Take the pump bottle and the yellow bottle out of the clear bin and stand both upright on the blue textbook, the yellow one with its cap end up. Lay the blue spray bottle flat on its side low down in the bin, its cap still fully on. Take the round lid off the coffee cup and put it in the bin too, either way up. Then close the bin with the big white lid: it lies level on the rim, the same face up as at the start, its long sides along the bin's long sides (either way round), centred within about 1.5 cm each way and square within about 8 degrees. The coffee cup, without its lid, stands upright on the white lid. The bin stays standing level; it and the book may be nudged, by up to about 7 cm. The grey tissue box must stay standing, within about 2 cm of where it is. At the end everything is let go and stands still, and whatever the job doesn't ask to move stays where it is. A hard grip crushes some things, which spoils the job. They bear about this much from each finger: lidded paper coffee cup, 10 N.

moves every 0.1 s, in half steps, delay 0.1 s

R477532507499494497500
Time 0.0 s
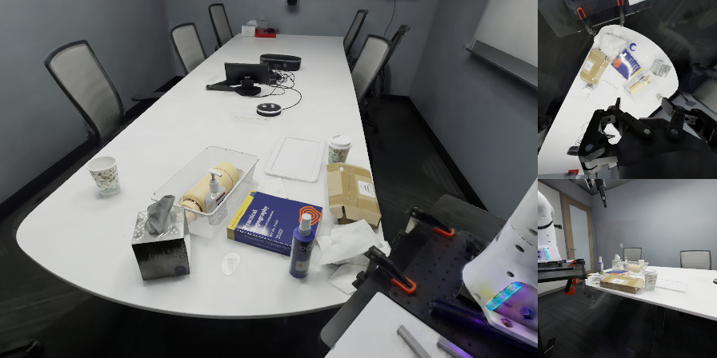C535 R539510400478597513413487453088e639456309

R455562518499486495500
R428596528500480493500
R412616536499476490500
R405626539499472490500
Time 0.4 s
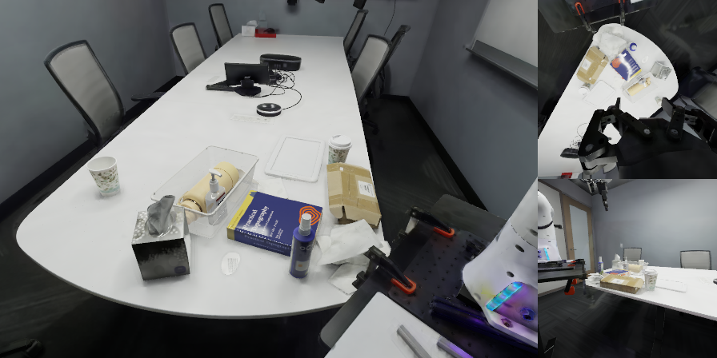C535 R532520402480597510416488447088e634454315

R402628540499472490500
R404626541499470490500
R405622539499470490500
R406620542502470489500
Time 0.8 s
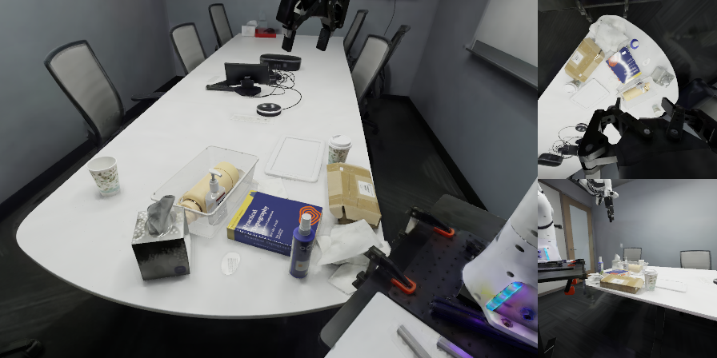C535 R519540406484599506423491437088e621450328

R406620542502472489500
R406624542502472489500
R407626540502470489500
R404626541502470489500
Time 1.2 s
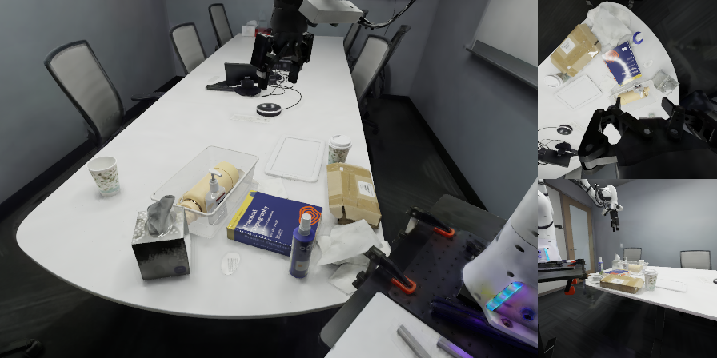C535 R508559410488599503432495427088e605451341

R400624544501470491500
R390618545501470491500
R382612547501470491500
R372606548501470491500
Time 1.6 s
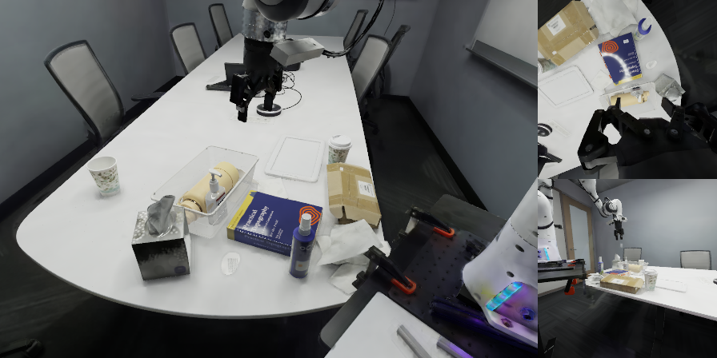C535 R497575413493600501441497419088e590457353

R367602549501470491500
R372606548501472491500
R383612545499476490500
R409618537499480490500
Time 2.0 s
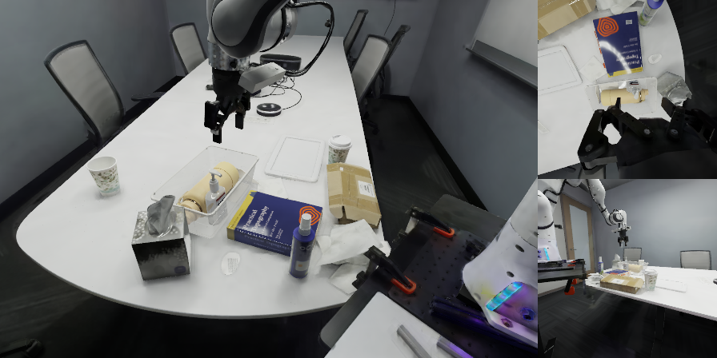C535 R479593418497600500453499412088e573471365

R428620532500484493500
R453618526501490494500
R466612522502492497500
R474574520503494499500
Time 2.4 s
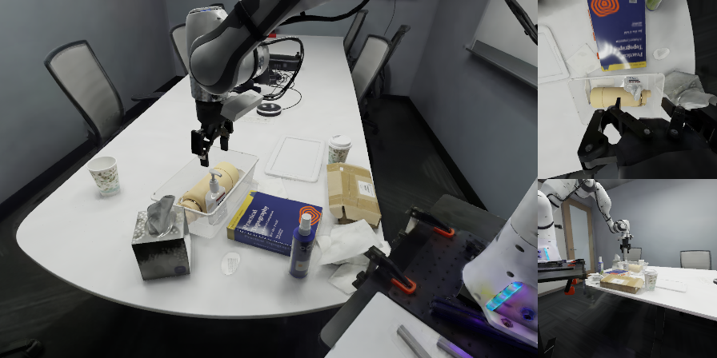C535 R472611420500600498458499409088e562484371

R480538518
R483508518
R486492515
R489490515
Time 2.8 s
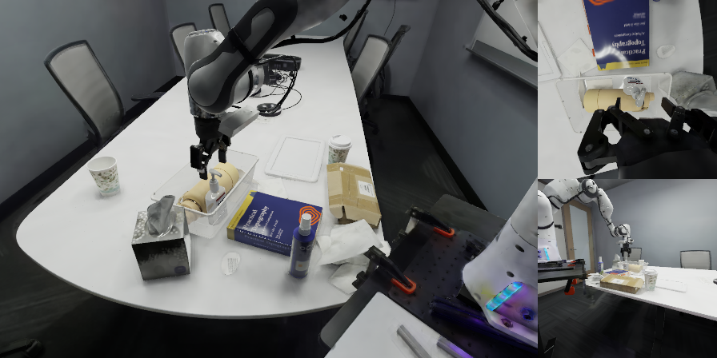C535 R471617421500600498458498409088e559489373

R493492512
R496496507
R500500504
hold
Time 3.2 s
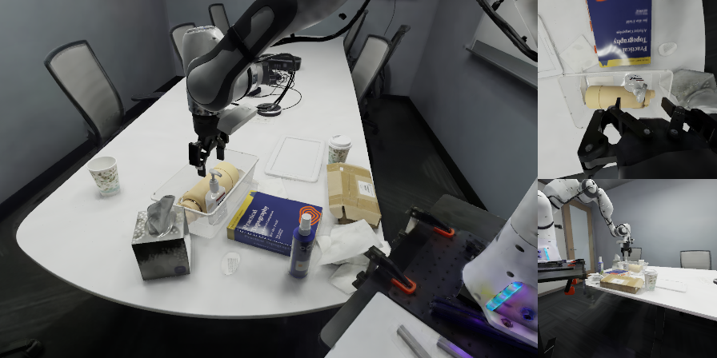C535 R470616422500600499459499409088e559489373

hold
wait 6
R498522499500506500500
R499544497500512500500
R499558497500512500500
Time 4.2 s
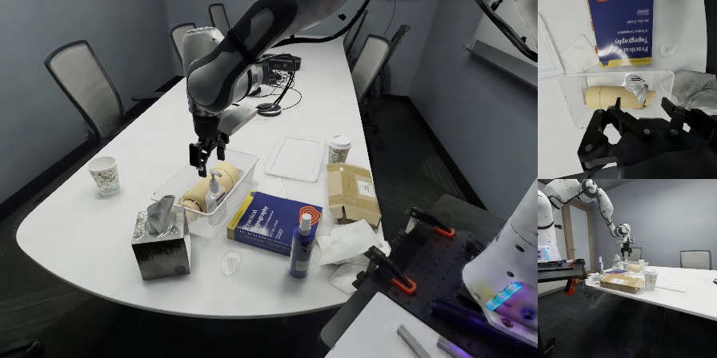C535 R470617423500600500459500409088e558490373

R498564496499512502500
R497562498499510502500
R494556499499510502500
R493536500499508502500
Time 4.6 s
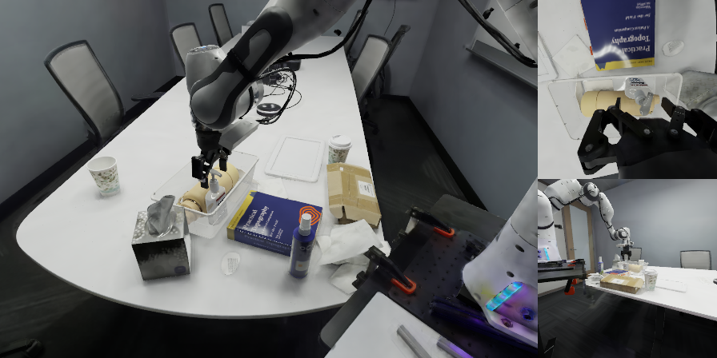C535 R471626422500600500457500410088e556494374

R493518500500508500500
R493504500500506500460
R493498500500506500460
R494496499500506500460
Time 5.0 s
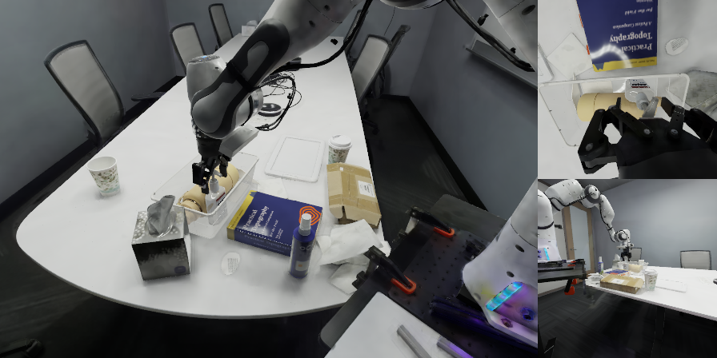C535 R470630422500600500457500410077e555497375

R497498498500506500460
R499500497500506500460
R501500498500504500460
R501500498498502499460
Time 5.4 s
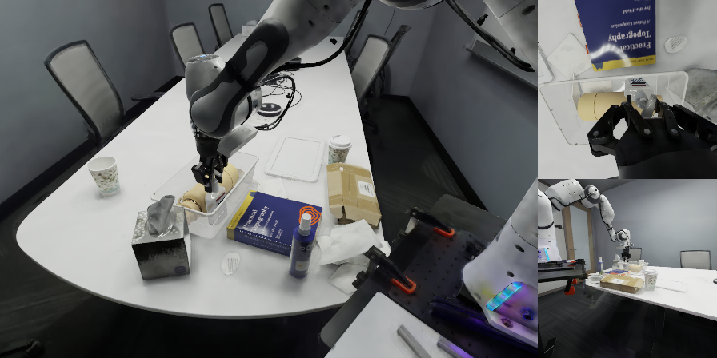C535 R470629422500600500454500411038e555497375

R501500498498500499463
R501500498498500499472
R501500498498500499473
R501500498498500499473
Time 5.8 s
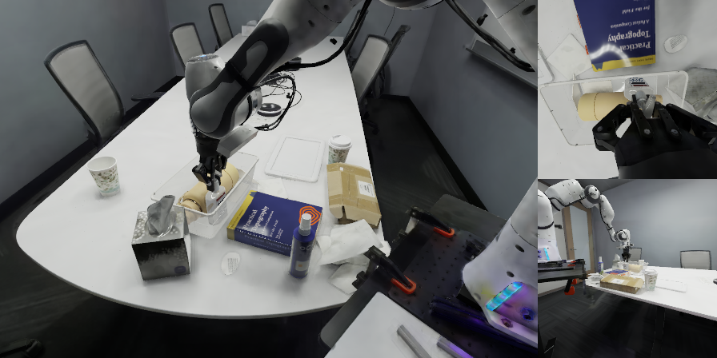C535 R470630422500600500454500411027e555497375

hold
hold
hold
hold
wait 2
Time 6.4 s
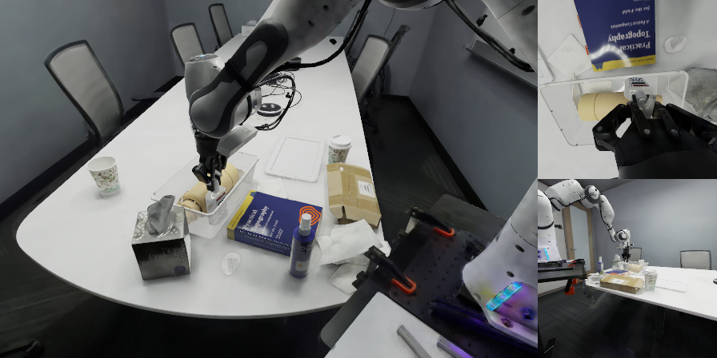C535 R470629422501600500454500411027e555497375

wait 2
R501462498
R501422498
R501378498
R502346497
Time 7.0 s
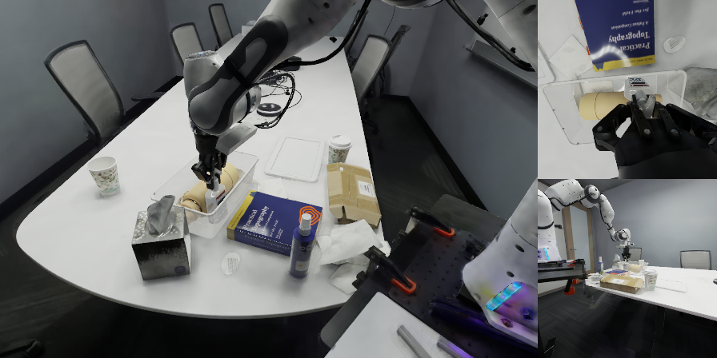C535 R470625423501600500454500411027e556494374

R508328491501496503490
R515328486499492502490
R541350473499476502490
R563374463497460501490
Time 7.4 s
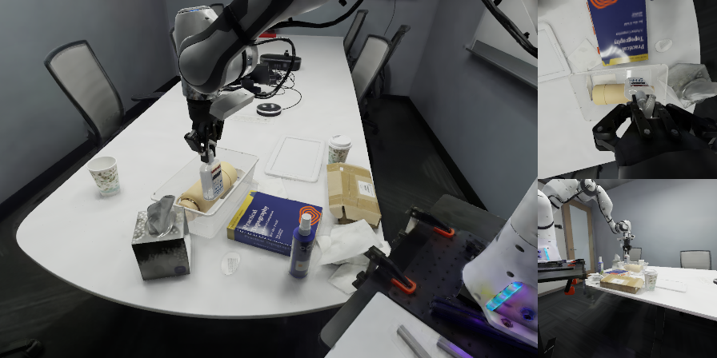C535 R468601424501600501456501410027e562484371

R579406456497448501490
R589430455497444501490
R591452456499442502490
R591466456499440502490
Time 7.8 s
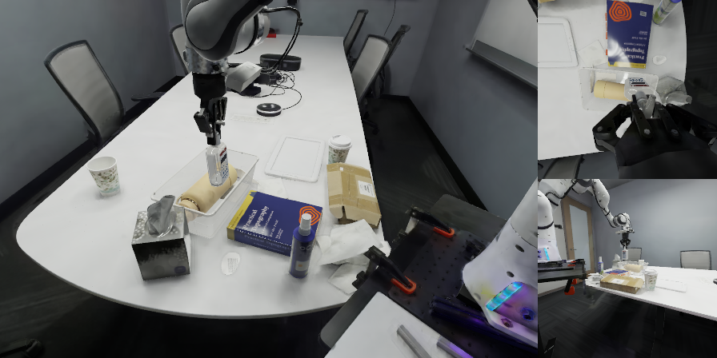C535 R476590419501600499479499402027e569474367

R586484455501440503490
R580496459502440504490
R576514461504440505490
R572526464505438507490
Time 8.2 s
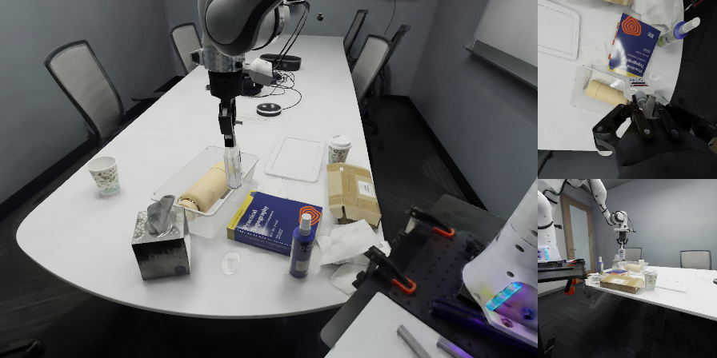C535 R486590414503600497507496400027e576468365

R572536468505438507490
R570538471508438507490
R569538473508438507490
R567536472508438507490
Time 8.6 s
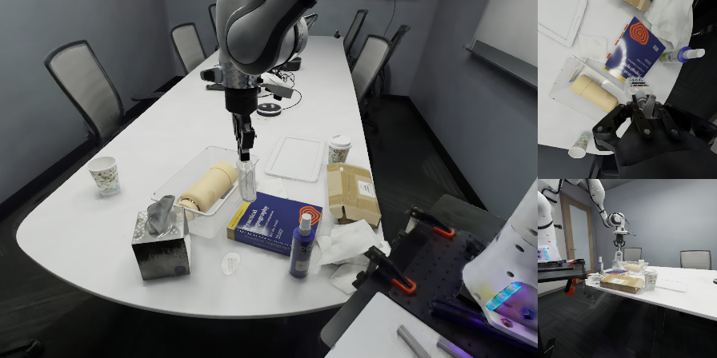C535 R495598410502600496535495407027e579466365

R567536472508438507490
R566534474508438507490
R566534474508436507490
R565534473508436507490
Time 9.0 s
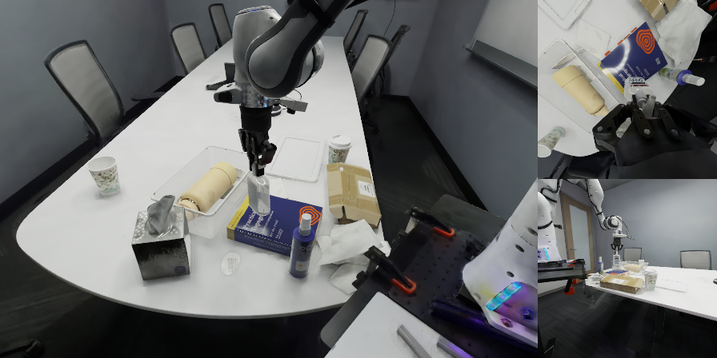C535 R503607406503600496560495420027e581466366

R567524472508436507490
R568516470507438509490
R568500470507440509490
R568486470507444509490
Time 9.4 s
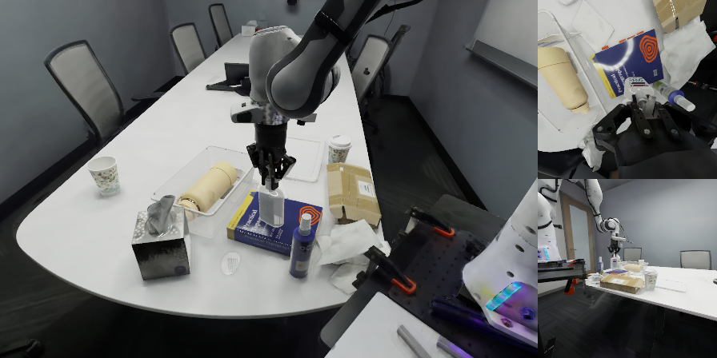C535 R510613402503600496578495438027e582465367

R554490476508456507490
R541498482508468507490
R525510489508478507490
R515522495508484507490
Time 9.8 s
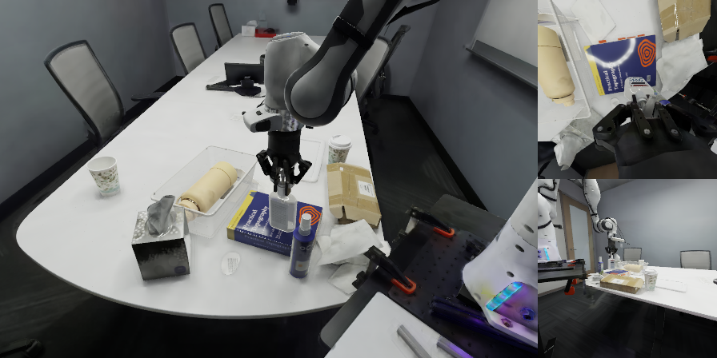C535 R518615399503600496589496454027e585464366

R508522498508490507490
R503522502506492506490
R501520503506494506490
R498516503506496506490
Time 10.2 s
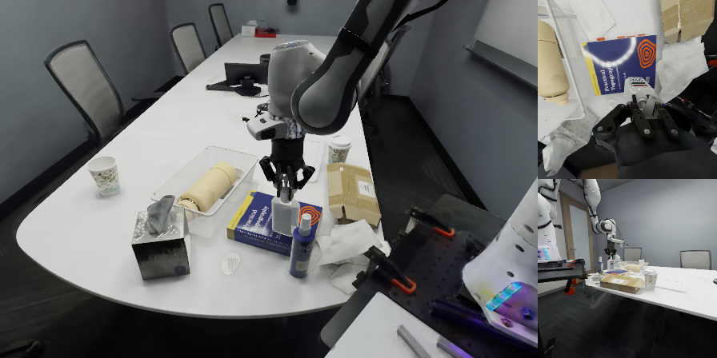C535 R519618398503600497590496457027e585464368

R496510502506496506490
R494504503506498506490
R492502502505498507490
R492502502505498507490
R492502502505498507490
R494502503505498507490
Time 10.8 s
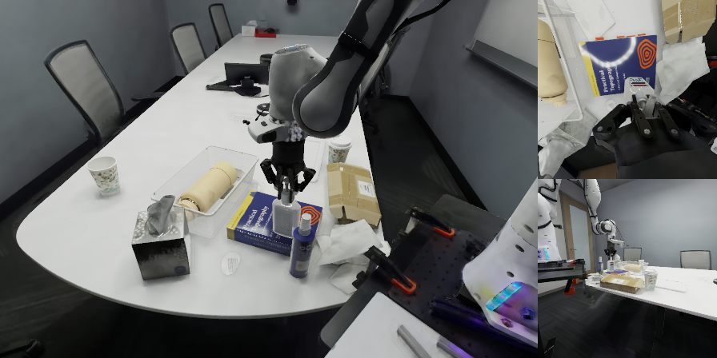C535 R519619398503600497590496457027e584465368

R496502500506498506490
R498502499504498505490
hold
hold
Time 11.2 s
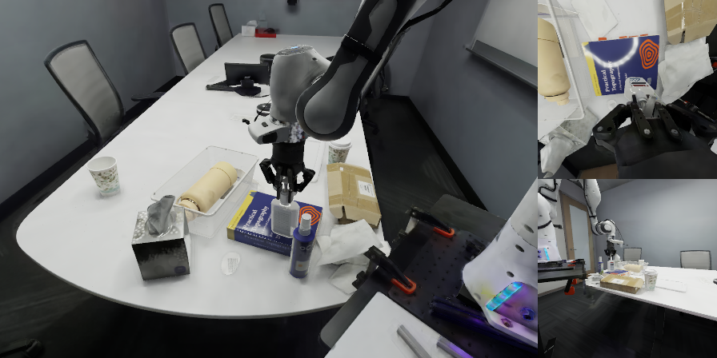C535 R519619398501600499591498458027e584465368

hold
hold
hold
R500500500502500501538
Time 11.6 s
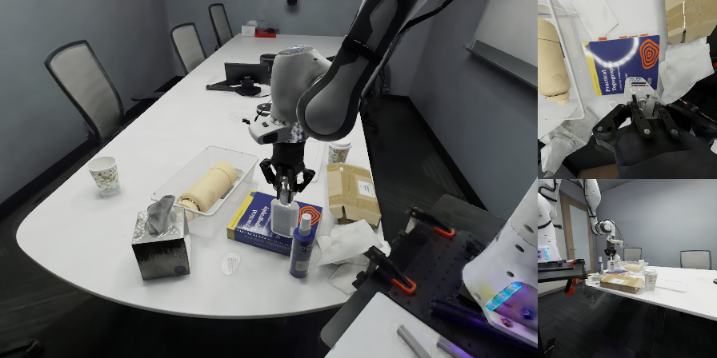C535 R519619398501600499591499458027e584465368

R500500500502500501538
R500500500502500501538
R501500498500500500529
R504498498500500500520
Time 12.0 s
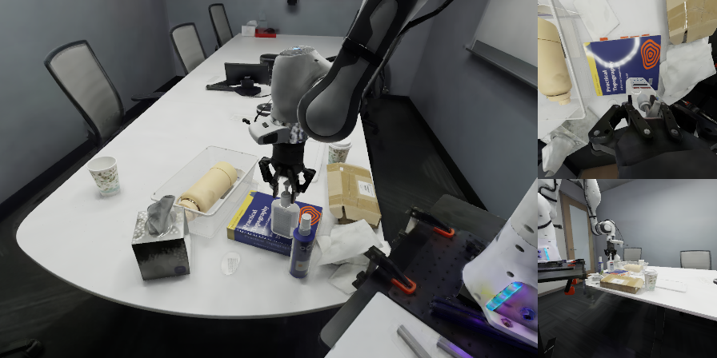C535 R518620399500600499591500458049e584465369

R503496499500500500510
R503496499
R503496499
R503496499
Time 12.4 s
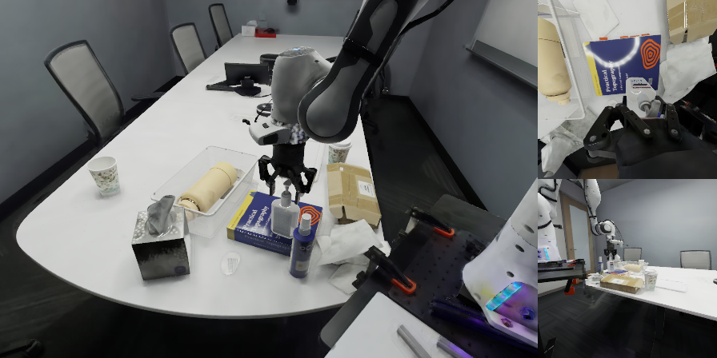C535 R519620398500600499591500458065e584465368

R503496499
R502496501
R500496500
R500496500
R500496500
R500454500
R500414500
R493374500500500500524
R490350501500498500524
R451388508503496506523
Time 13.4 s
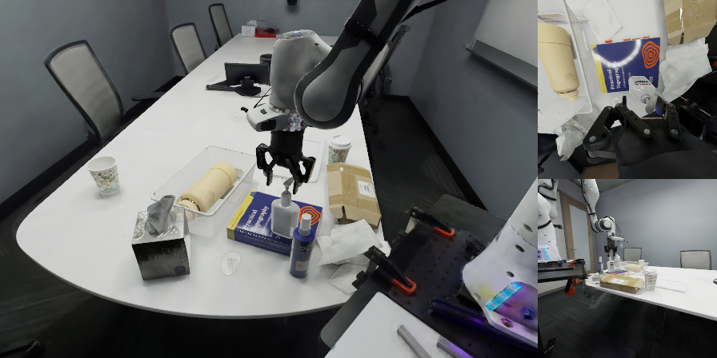C535 R516607400498600501590502457076e588461363

R412438516505496512513
R380496523504496516500
R356538529502498520500
R354584532505500524500
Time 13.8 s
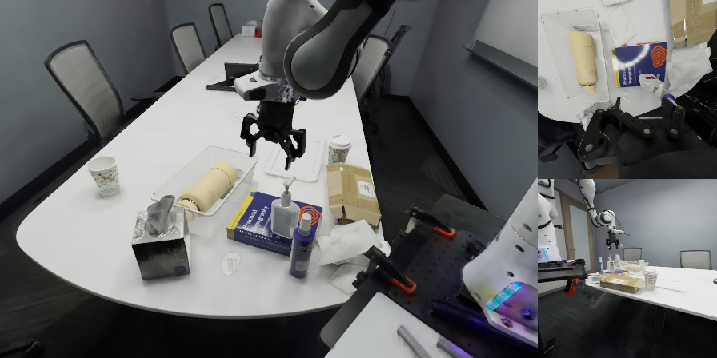C535 R503597403490599507591512459088e589459359

R362622533505500524500
R363628536506502525500
R358620540506500525500
R342580544508500526500
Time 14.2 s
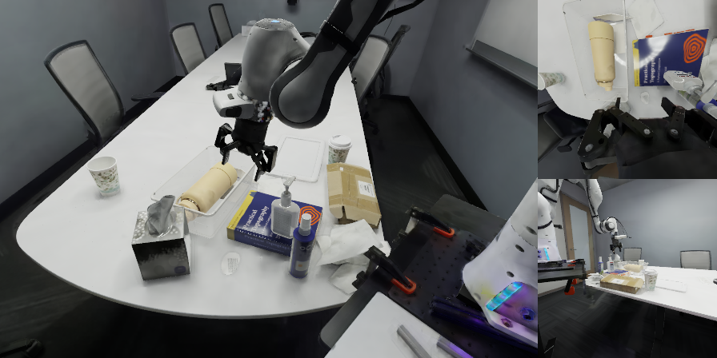C535 R488608406478597511588524460088e579467368

R332542550509500524500
R335542552510500522500
R342554551510502518500
R377594544506502513500
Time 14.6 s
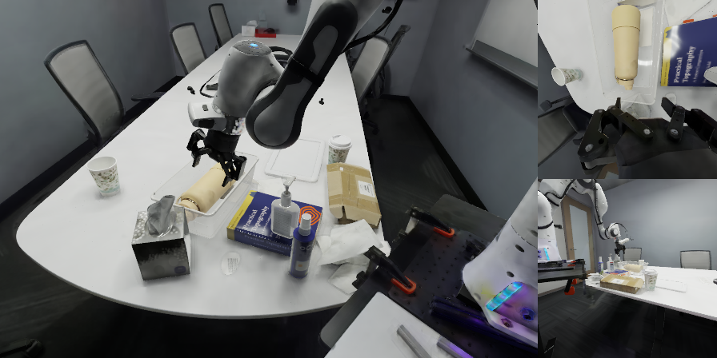C535 R464613411465592515584538462088e566481373

R405630535505500507500
R434650529
R450654526
R464616523
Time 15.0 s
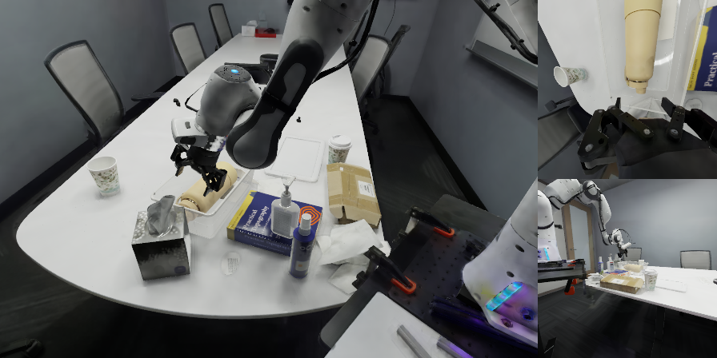C535 R455628414463591516583541462088e557494375

R470576520
R477542516
R481524512
R488518509
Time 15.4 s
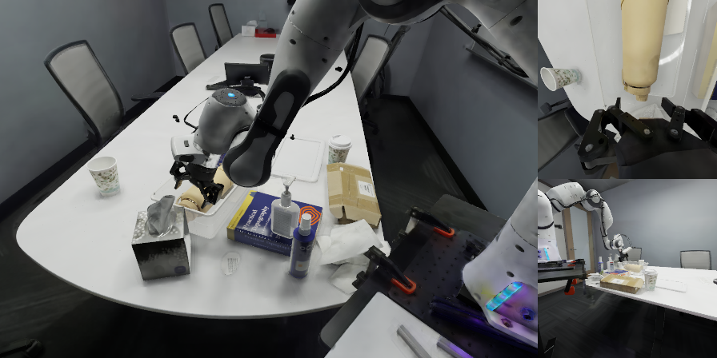C535 R452635416462591516583542462088e553502376

R491522507
R495524504
R498520503
R499512502
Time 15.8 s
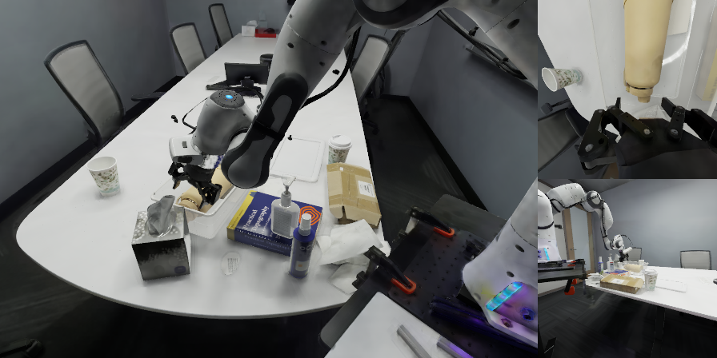C535 R452637416462591517583542463088e552504376

R499504502
hold
R502496501
R504496500
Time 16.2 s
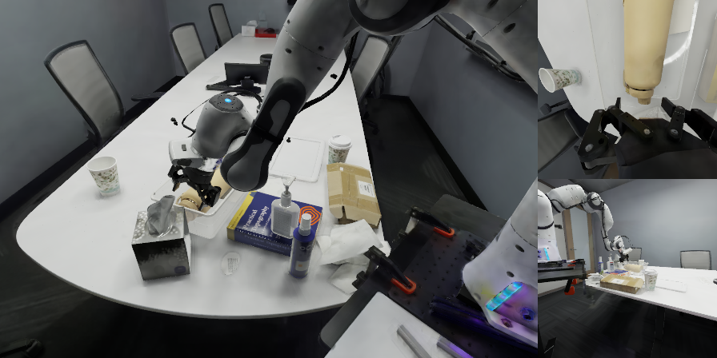C535 R451638417462591517583542463088e552506376

R505498499
R505498499
R505498499
R505498499
R505498499
R504496498
R496518502
R489542507
R485558510
R477572512499498502500
